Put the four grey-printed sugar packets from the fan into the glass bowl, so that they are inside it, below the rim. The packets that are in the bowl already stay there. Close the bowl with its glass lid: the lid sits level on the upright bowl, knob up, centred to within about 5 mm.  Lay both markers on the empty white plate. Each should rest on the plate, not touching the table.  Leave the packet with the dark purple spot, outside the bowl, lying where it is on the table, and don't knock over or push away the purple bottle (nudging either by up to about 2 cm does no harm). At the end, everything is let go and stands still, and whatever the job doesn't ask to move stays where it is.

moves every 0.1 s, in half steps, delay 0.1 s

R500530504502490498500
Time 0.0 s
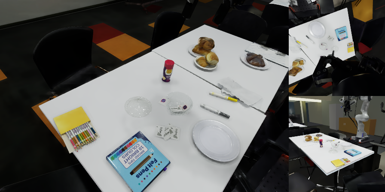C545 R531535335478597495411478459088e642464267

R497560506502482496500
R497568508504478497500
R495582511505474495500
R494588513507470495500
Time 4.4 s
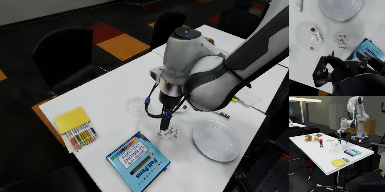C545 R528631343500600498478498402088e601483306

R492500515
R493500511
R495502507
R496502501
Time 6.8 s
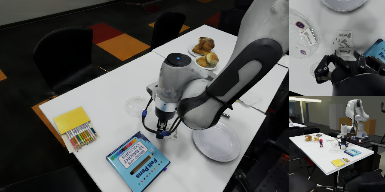C545 R527649343500600500479500402073e591494311

R498504502
hold
hold
hold
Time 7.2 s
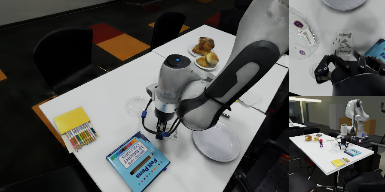C545 R527650343500600500478500402073e591495312

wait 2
R500502500
R500504500
R500504500500500500460
R500504500500500500460
R500502500500500500460
R502506500500500500460
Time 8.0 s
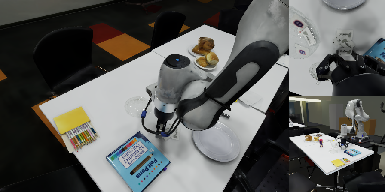C545 R526649343499600501479501402054e591495312

R506508501498500500460
R506508501498500500460
R506508501498500500460
R506508501
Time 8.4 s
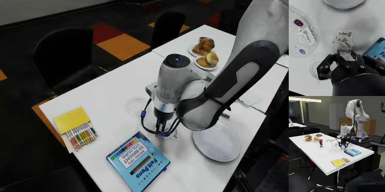C545 R526649343499600501479501402053e592494311

R506508499
R506508499
R506508499
R506470499
R506434499
R511390505
R519352510
R541360525496490498490
R562386538494478497490
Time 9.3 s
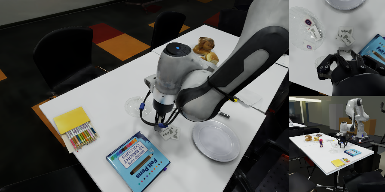C545 R524636348498600503479503402053e596489310

R570422535494474497490
R576456540492470497490
R575476542492468497490
R573484547492466497490
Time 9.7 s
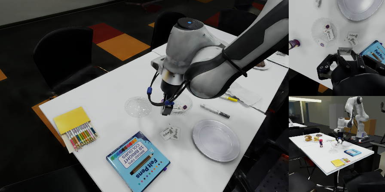C545 R532629358499600504491504400053e604484310

R555484529492474497490
R552484533492474499490
R548484532492472499490
R548484536492472499490
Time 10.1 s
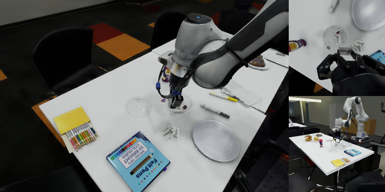C545 R540629367499600503504503400053e608484313

R546484536492474499490
R532484520492480499490
R521492513494484499490
R511500505494486499490
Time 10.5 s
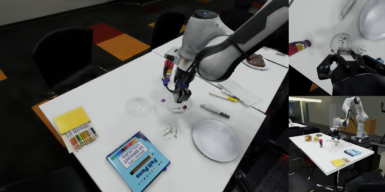C545 R546628373500600503513503401053e610484316

R508506503494488499490
R507510505494488499490
R509510509494488499490
R509510511494490501490
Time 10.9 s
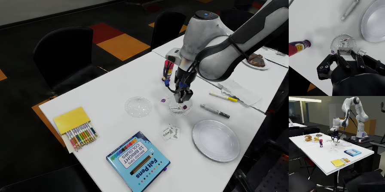C545 R547630374500600502516502401053e611484317

R508508513496490501490
R506508513496490501490
R503504508496490501490
R499500506498492502490
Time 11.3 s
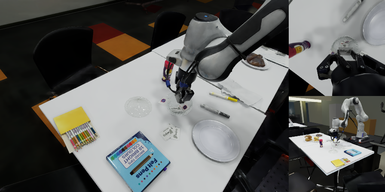C545 R549632376501600501518501402053e611486319

R498496504498494502490
R498494502498494502490
R498494502498494502490
R498494500498494502490
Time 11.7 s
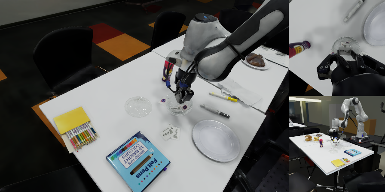C545 R549633376501600501519501402053e611486319

R498494500
R500496498
hold
hold
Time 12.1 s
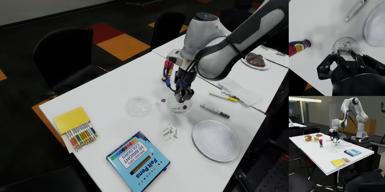C545 R549632376499600501521501402052e611486320

R500498496
R500498496
R502498496
hold
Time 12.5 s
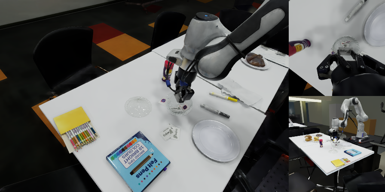C545 R548632376500600500522500402052e612486320

hold
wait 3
R500522500
R500544498
R500560498
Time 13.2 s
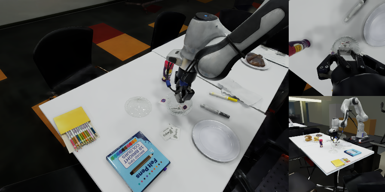C545 R549633375500600500522499402052e611487321

R498570502
R493558507
R491544511
R488528513506500503514
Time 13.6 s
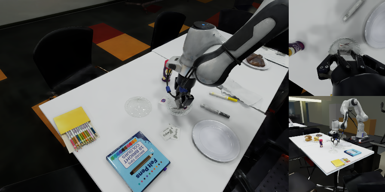C545 R550640374501600497521497402052e610490323

R488518513508500503510
R490512513508500501510
R493510511508500501505
R493510509508500501500
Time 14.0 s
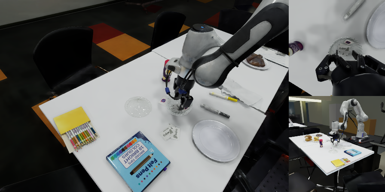C545 R549641374500600497521497402063e609491324

R493512509506500501500
R495512507
R496510503
R498506504
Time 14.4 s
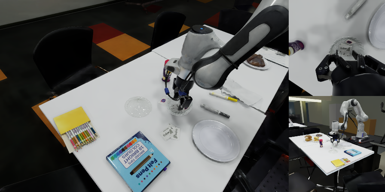C545 R549642375500600499522499402063e608492324

hold
hold
R500460500
R500426498
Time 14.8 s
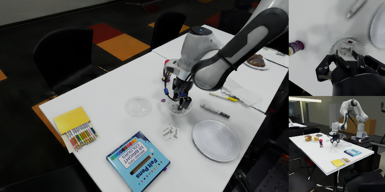C545 R548642376500600500521500402063e608491324

R491400473500492500495
R485386442498484498495
R481408409494476497495
R486438387492470497500
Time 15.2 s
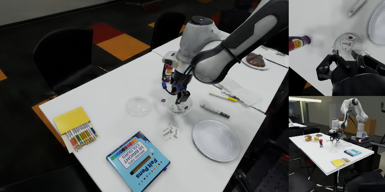C545 R542631374498600503526503403057e609487319

R490466382493468495500
R492482382493468495500
R490488388495466495500
R487486392497466496500
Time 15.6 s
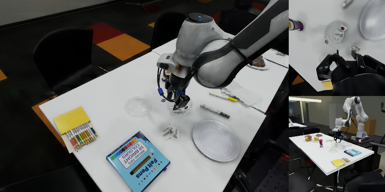C545 R537629359498600500539501408057e609483314

R487490398499462496500
R486494400499460496500
R489498408498462498500
R496524431498472498500
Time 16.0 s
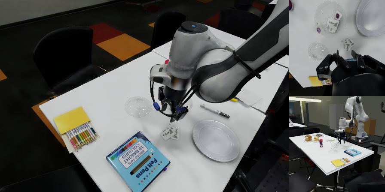C545 R531630344500600499554499416057e606483311

R504548452500482500500
R508564469500490500500
R510572483
R509568489
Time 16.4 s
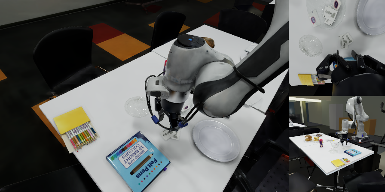C545 R531637339500600500560499420057e603485312

R507556495
R502542498
R498530502
R496522501
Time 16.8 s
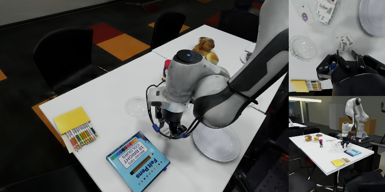C545 R532645338501600499560499420057e599490314

R496518501
R498518500
R498518500
R498520500
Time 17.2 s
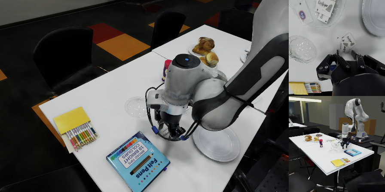C545 R532647338501600499560499420057e597492315

R498516500
R498510500
hold
hold
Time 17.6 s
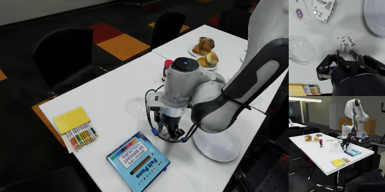C545 R532650338501600499560499420057e596493316

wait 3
R500500498
R498502498
R498502498500500500460
R498502500500500500460
R500502500498500500460
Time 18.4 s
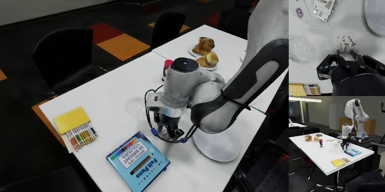C545 R530649338500600500560500420044e596493316

R505506495498500498460
R507506493498500498462
R507506493498500498462
R507506493498500498462
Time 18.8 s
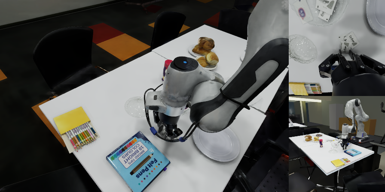C545 R530649339499600500560500420038e596493316

R507506493
R507506493
R507506493
R507506493
R507472493
R507438493
R510396499
R513356508
R532358536500490500490
